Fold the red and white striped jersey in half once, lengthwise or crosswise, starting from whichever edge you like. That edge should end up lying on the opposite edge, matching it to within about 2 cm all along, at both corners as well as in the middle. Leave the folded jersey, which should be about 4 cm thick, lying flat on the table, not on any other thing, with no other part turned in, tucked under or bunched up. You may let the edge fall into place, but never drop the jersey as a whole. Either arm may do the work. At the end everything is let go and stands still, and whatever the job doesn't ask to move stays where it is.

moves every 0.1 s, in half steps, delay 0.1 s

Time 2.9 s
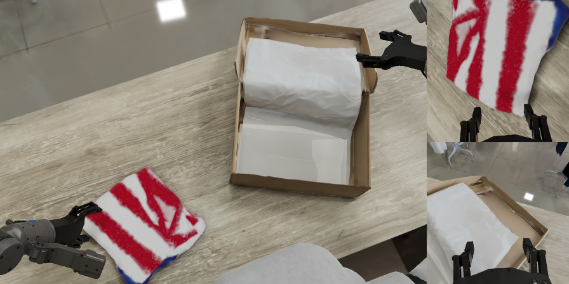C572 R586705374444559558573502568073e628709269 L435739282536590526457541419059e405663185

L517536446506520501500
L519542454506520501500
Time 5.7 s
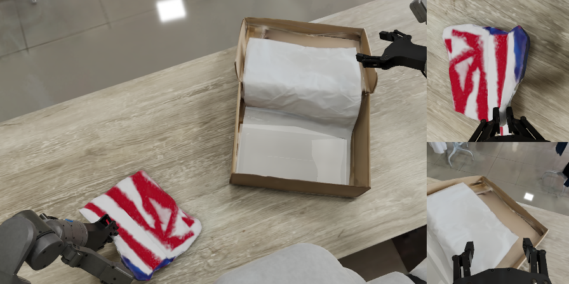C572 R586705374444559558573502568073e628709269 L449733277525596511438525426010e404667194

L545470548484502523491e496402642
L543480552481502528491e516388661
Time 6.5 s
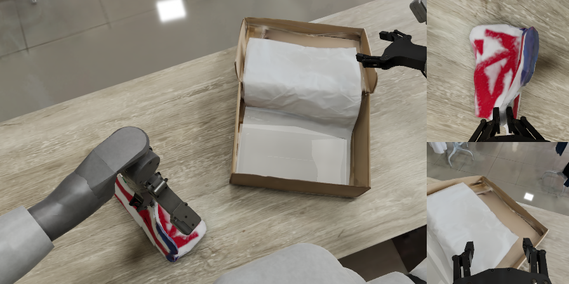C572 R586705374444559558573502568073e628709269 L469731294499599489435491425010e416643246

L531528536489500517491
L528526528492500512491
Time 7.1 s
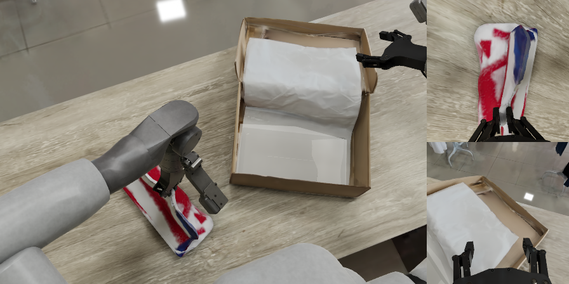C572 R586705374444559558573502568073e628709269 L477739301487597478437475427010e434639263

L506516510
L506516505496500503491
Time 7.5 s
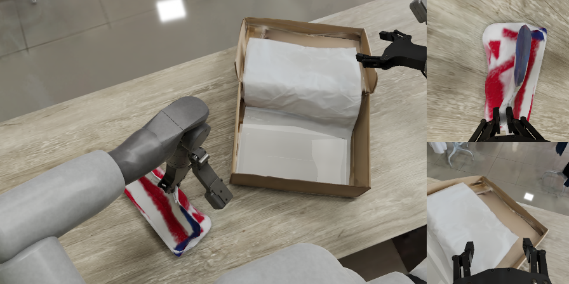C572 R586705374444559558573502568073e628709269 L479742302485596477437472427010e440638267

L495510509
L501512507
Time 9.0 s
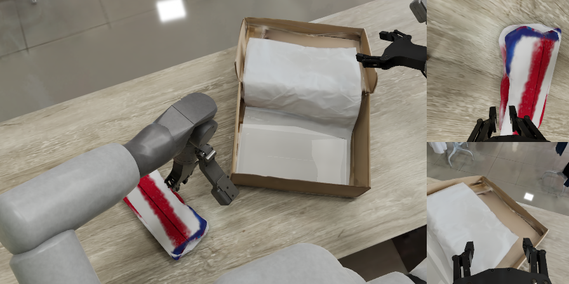C572 R586705374444559558573502568073e628709269 L482742305486597479437475427023e445635268

L503420511520500479532
L497408501521498477524
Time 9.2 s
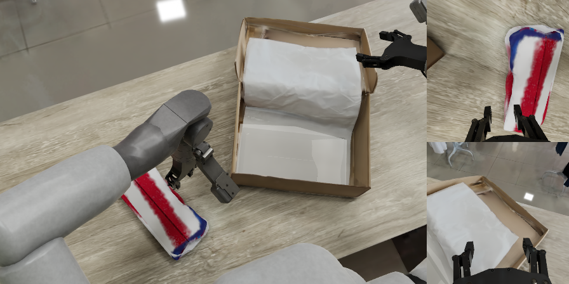C572 R586705374444559558573502568073e628709269 L484736307493599485435484426039e442630264

L493414496520498479528
L490424493516500481517
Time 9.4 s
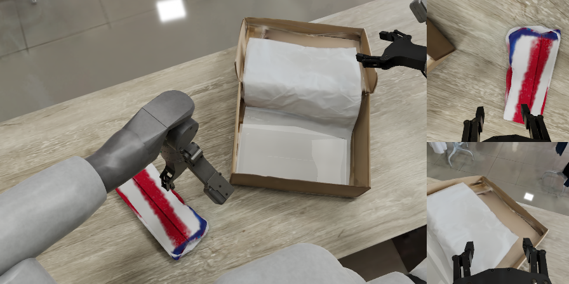C572 R586705374444559558573502568073e628709269 L483727307501600492435495424059e435626257

L494456495510500489509e478472455
L500484500e499482484
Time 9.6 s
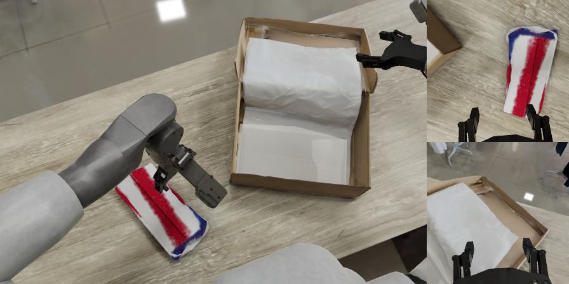C572 R586705374444559558573502568073e628709269 L482721306507600497435502424071e431623251

hold
hold
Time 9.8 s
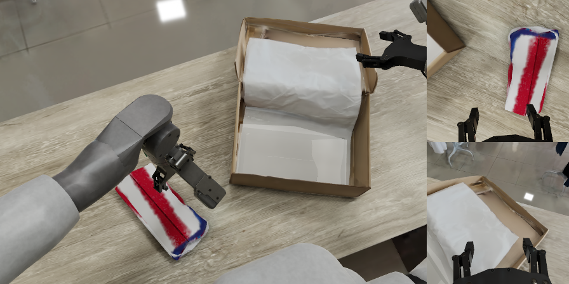C572 R586705374444559558573502568073e628709269 L482720306508600498435504424072e431621249

hold
hold
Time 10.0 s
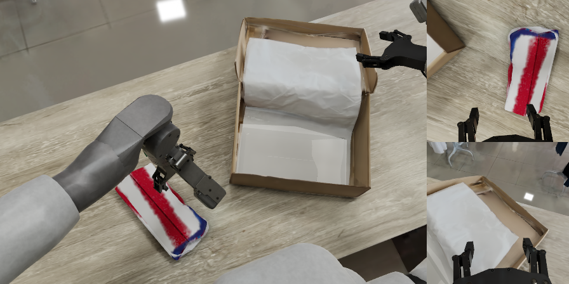C572 R586705374444559558573502568073e628709269 L482720306508600498435504424072e431621249

hold
hold
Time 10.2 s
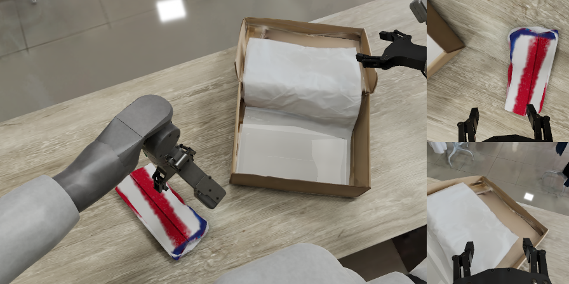C572 R586705374444559558573502568073e628709269 L482720306508600498435504424072e431621249

hold
hold
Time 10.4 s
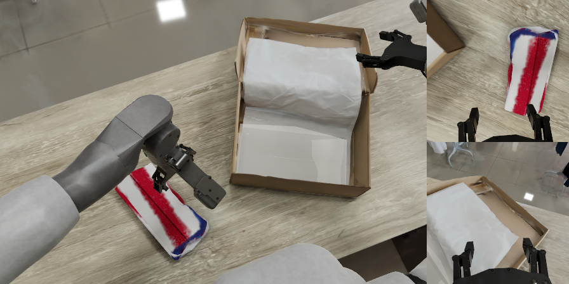C572 R586705374444559558573502568073e628709269 L482720306508600498435504424072e431621249

hold
hold
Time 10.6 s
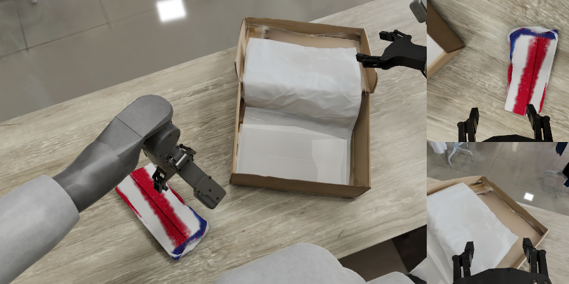C572 R586705374444559558573502568073e628709269 L482720306508600498435504424072e431621249

hold
hold
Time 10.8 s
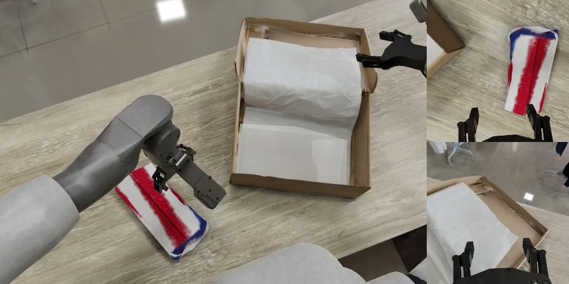C572 R586705374444559558573502568073e628709269 L482720306508600498435504424072e431621249

hold
hold
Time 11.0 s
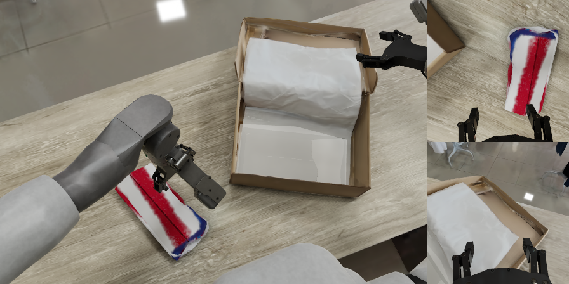C572 R586705374444559558573502568073e628709269 L482720306508600498435504424072e431621249

done
